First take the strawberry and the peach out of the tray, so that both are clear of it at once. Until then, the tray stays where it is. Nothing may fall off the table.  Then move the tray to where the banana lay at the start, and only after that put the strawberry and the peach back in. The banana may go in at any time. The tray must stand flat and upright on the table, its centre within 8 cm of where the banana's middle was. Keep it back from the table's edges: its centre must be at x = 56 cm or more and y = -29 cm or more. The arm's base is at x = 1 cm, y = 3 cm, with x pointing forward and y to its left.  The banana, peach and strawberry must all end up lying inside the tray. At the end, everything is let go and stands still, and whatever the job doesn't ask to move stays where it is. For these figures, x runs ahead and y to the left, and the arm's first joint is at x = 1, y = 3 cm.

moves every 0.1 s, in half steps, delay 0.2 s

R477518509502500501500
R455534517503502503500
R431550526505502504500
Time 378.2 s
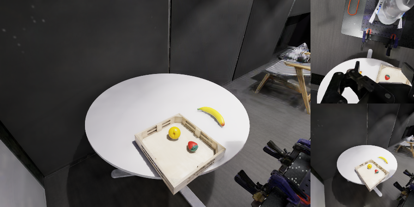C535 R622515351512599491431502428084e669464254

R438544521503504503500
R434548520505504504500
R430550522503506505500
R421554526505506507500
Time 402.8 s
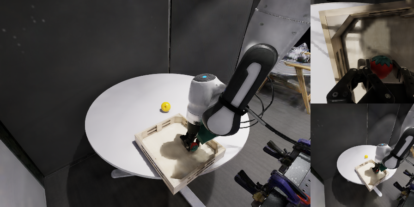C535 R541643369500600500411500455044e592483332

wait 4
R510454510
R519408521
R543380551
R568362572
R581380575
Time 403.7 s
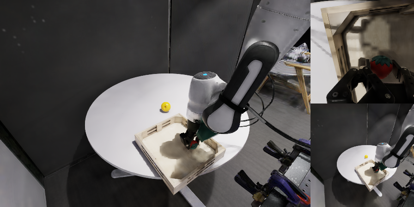C535 R541638372499600501410500457044e596480332

R583408569494496498490
R577434558494496498490
R554456535494496498490
R549466532493496499490
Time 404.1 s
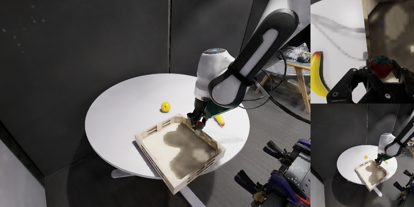C535 R552624387500600503410501457044e605472332

R547470537493494499490
R554468550493496499490
R545470545493496499490
R545472553493496499490
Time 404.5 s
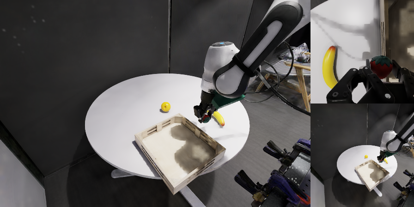C535 R560622394500600503410501457044e610471334

R545474558493496499490
R549478566493496499490
R539482556494496501490
R542488558494496501490
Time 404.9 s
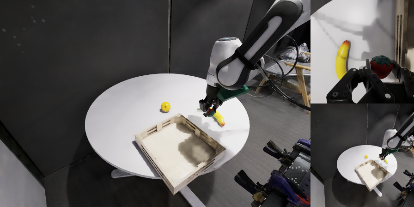C535 R568620404500600503410502457044e614471336

R543496561493496499490
R546500569492496501490
R537502562492496501490
R537506565493496502490
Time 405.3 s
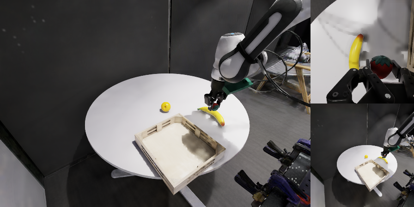C535 R575619413501600503410502457044e617472339

R540508567493496502490
R544508573493496502490
R534506562492496501490
R536508566493496502490
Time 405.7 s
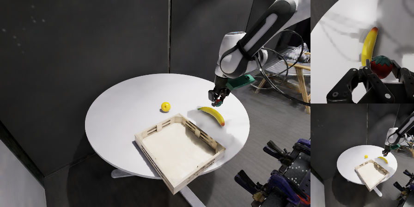C535 R583620422501600503410502457044e619475344

R536510569493496502490
R542514574493496502490
R534512562493496502490
R535514565493496502490
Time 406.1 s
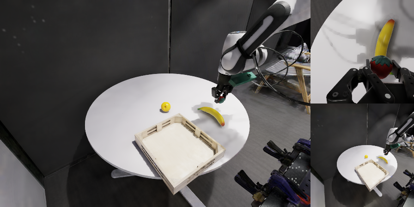C535 R590621432501600503410502457044e622478348

R536516569493496502490
R540518574493496502490
R532516565493496502490
R535520568493496505490
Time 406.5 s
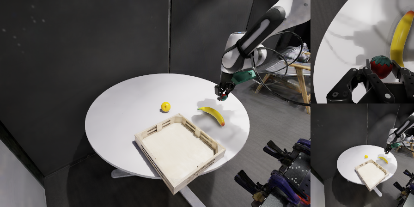C535 R598624441502600503410503457044e624483353

R535522571493496505490
R540526577493496505490
R532522565493496505490
R530526567493496505490
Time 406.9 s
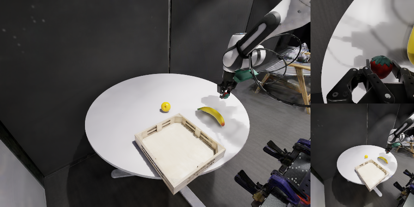C535 R605627451502600502410503457044e626490358

R532530568495496503490
R534534575495496503490
R527528564493496505490
R522534558493496505490
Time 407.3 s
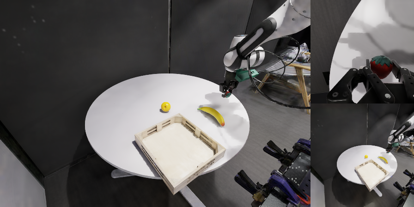C535 R612631460503600502410503457044e629497363

R516536550495496506490
R510536545495496506490
R508534538495496506490
R504528532495496506490
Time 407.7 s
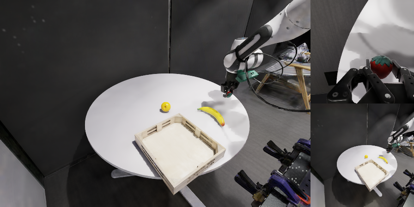C535 R617637466503600502410503457044e631506367

R501520527495496506490
R499514523495496506490
R498510522495496506490
R496506517495496506490
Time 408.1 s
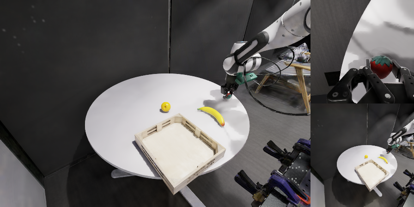C535 R619642470503600502410503457044e631512369

R494506513495496506490
R494510508495496506490
R492508506495496506490
R492504504495496506490
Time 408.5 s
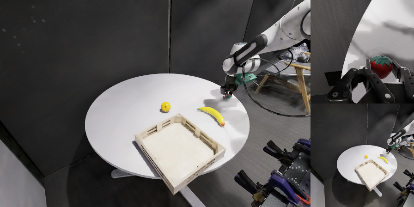C535 R620644472503600502410503457044e632515370

R492502501495496506490
R492502501495496506523
R492502501493496505523
R492502501493496505522
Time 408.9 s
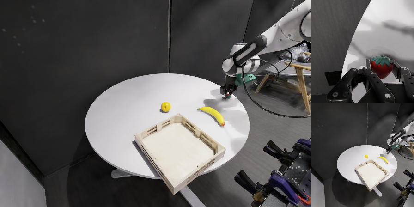C535 R620644472503600502410503457044e632516370

R493502502496498505516
R495498503497498503507
R499496502
R500494500
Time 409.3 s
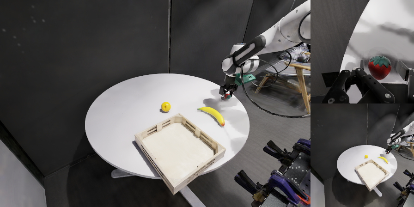C535 R619645472500600500410500456067e632518370

R500496500
hold
hold
hold
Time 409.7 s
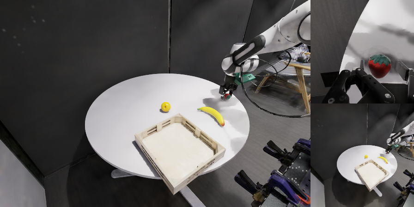C535 R618644472500600500411500455067e632516370

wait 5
R495454491
R490410481
R470378455500502500500
R452362424498504499500
R441382399497506500517
R438410384496508499517
R445436382497508497515
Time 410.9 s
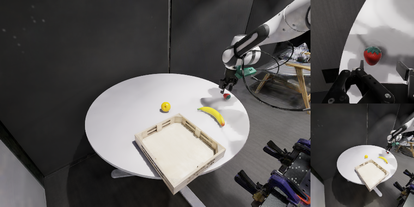C535 R613629470499600501411500455069e630506366

R466460407500508497505
R468472414503508500500
R465478417504508498500
R457478410506508499500
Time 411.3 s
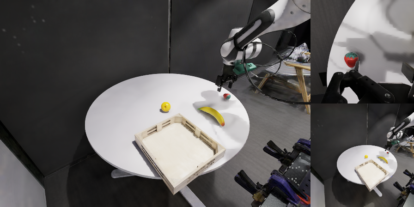C535 R604622457500600498410499456084e627493360

R463478428506508499500
R460480426506508499500
R459480422506508499500
R455484419506508499500
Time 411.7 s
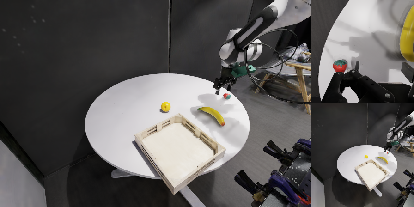C535 R598621447500600497409499458083e624487356

R464484431506508499500
R467486436506506499500
R475486446506506499500
R480486452507506501500
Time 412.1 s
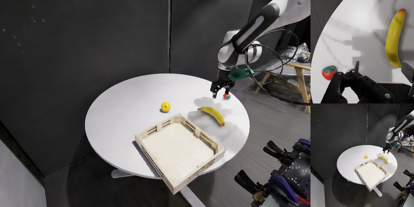C535 R591622438500600497409499460083e621483352

R482486456507506501500
R484486463507506501500
R487486469506506499500
R489486473506506499500
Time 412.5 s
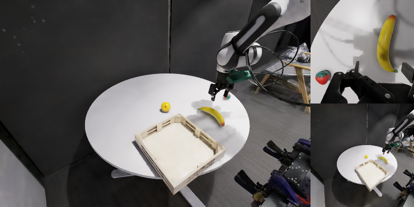C535 R588622432500600497408499460083e620481350

R489486475506506499500
R489488475507504501500
R491488477507504501500
R493486481507504501500
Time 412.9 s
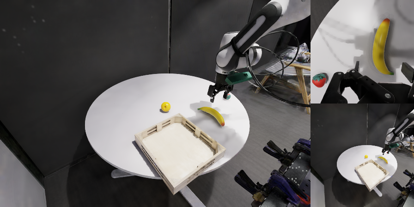C535 R586622429501600497408499461083e619480349

R497486485507504501500
R499484489507504501500
R499484492506504499500
R501486493506504499500
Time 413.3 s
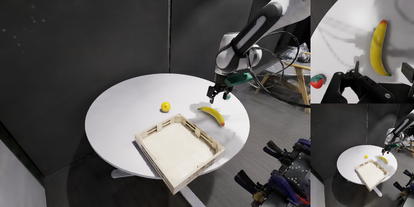C535 R585622428500600497408499461083e619479348

R501486493506504499500
R501488493
R504490495
R504494498
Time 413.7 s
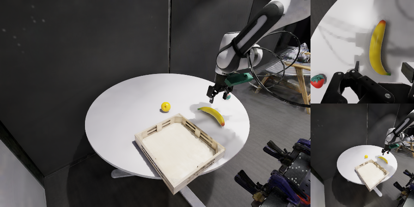C535 R584621427500600499407499463083e619478347

R504498501
R503502503
R502504504
R500504503
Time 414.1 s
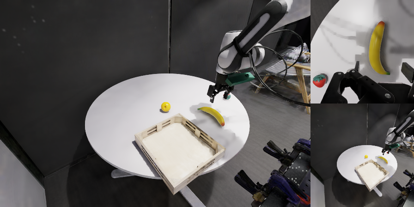C535 R585620427500600500407500463083e619477346

R499504504
R497504503
R497504503
R497504503
R497504503
R497504503
R499504504
R499504504
R499504504
R499502504
R499502504
R499500504
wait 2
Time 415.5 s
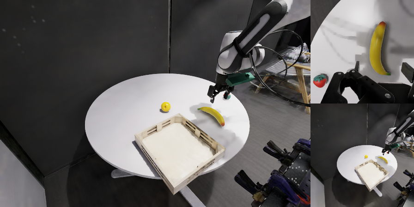C535 R585620427501600500407501463083e619477346

hold
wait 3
R503530497
R502560494
R502584494
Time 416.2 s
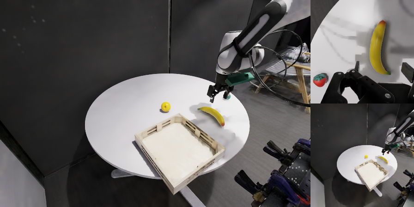C535 R585621427501600500407501463083e618478347

R503580497500498500500
R502574501
R499560504
R498550509
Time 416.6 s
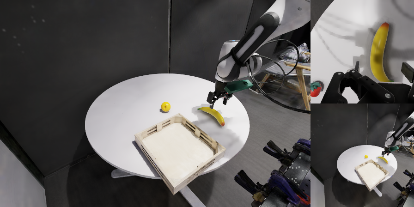C535 R586632425501600499407501463083e617483350

R498540509
R499534507
R499528507
R499524504
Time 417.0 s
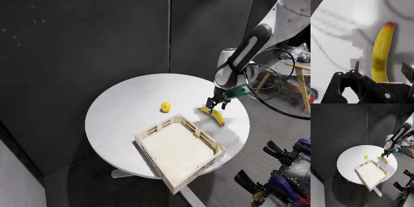C535 R585639426501600499407501463083e615488354

R499520504
R499520504
R499520504
R499516504
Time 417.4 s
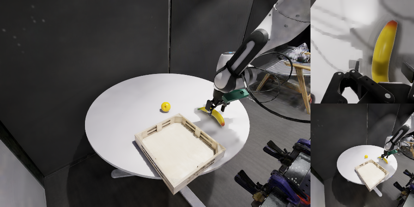C535 R585642426501600499407501463083e615490355

R500510503
R500504503
R500500503502498501460
R500498503502498501460
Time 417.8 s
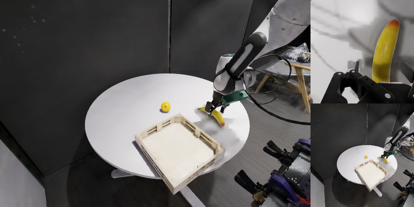C535 R585644426501600499407501463083e614492356

R500498503502498501460
R502500501502498501460
R502500501500498500460
R503500500500498500460
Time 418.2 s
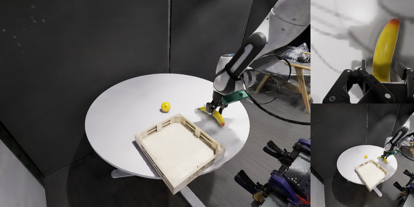C535 R585644426501600500407501463051e614492356

R501500498500498500460
R501500498499498502466
R503502497499500502467
R503502497499500502468
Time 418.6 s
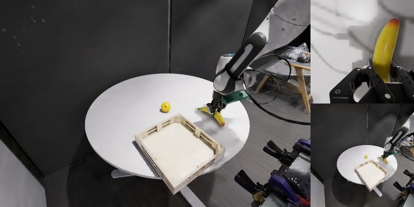C535 R585644427501600500407501462032e614492356

R500502497499500502468
R500502497
R498500496
R498500496
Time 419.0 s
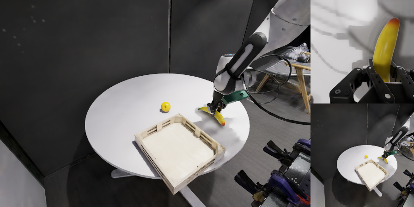C535 R586644427500600500408501462032e615492356

R498500496
R498500496
R498500496
R498500496
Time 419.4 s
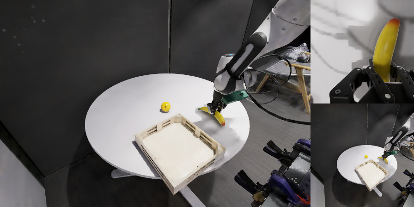C535 R586644427500600500408500462032e615492356

R498500496
R498500496
R498500496
R498500496
R498500496
R489458485
R478416477
R453388453
R438368433
R431380420
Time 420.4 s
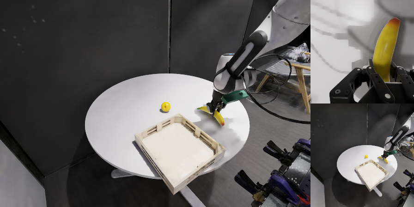C535 R582640425499600500408499461032e615488353

R434402414499504494490
R441424417499506494490
R468448442499506494490
R471460447499506494490
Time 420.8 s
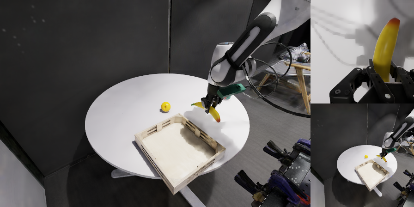C535 R569627414498600500408498460032e612479345

R468464448501506496490
R458464442501506496490
R465466455501506496490
R457470451503504497490
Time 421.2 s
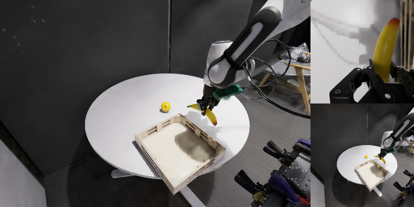C535 R563625406499600499408499460032e609476340

R454474449503504497490
R448478441503506497490
R460478457503506497490
R456484456503504497490
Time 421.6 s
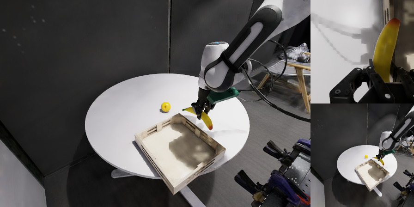C535 R555625398499600499408499460032e606475337

R453490456504504498490
R447498451504504498490
R458496463504504498490
R456512466504504498490
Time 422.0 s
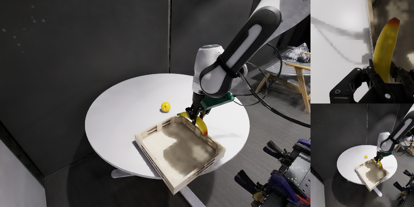C535 R547625389500600498408499460032e603475334

R454526467506506499490
R449538468506506499490
R457534477506504499490
R462540489506504499490
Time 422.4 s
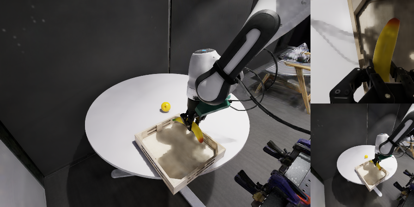C535 R541628382500600497408499461032e599476332

R469540503506504499490
R473540511506504499490
R473538514507504501490
R474534515507504501490
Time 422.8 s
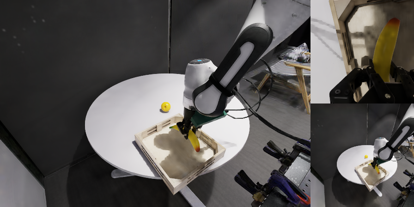C535 R538635377500600497408499461032e595480332

R474526515507504501490
R477520515506504499490
R478516518506504499490
R479510519506504499490
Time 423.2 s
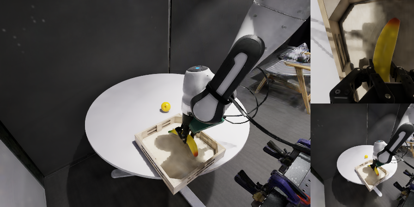C535 R536640375500600497408499461032e592484333

R481510520507502501490
R483512520507502501490
R485510518507502501490
R486506520507502498490
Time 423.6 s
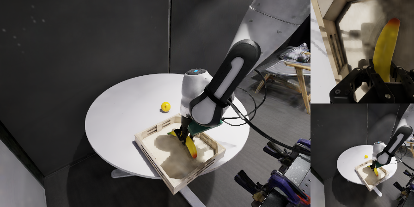C535 R536642375500600497408499461032e591486334

R485502521507502498490
R486500520507504498527
R488500521507504498527
R491500521507502498527
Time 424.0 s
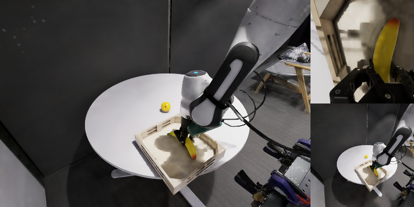C535 R535643375500600497408499461032e590486334

R492500519506502499520
R495500512504502498511
R499500507
hold
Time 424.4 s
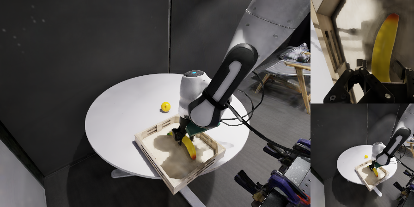C535 R534643377500600500407500462059e589487334

hold
hold
hold
hold
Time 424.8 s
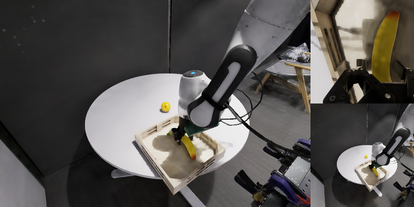C535 R534643378500600501407501463059e590486333

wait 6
R510454503
R518408507
R548380524497488500500
R580364532497478500500
R594392531497474500500
R590428520497478500500
R571462505496482499500
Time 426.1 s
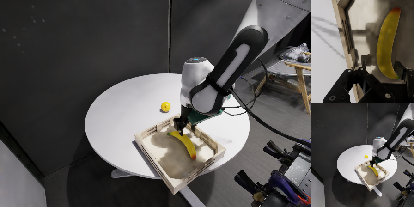C535 R539628385500600501410501457059e596479332

R549482494496484499500
R535488490497486500500
R526488490497488500500
R524484494497488503500
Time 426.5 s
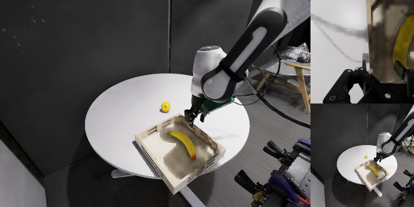C535 R548625388501600501412501452059e603474332

R523482498497488503500
R524482499497490503500
R523482501499490502500
R517482496499492502500
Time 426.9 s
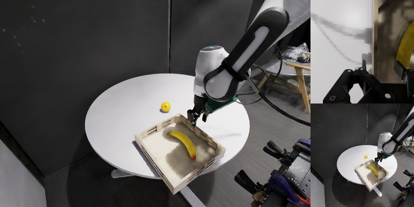C535 R551625389501600500414501449059e604474333

R510484490499494502500
R507484488499494502500
R506484487499494502500
R505486488499494502500
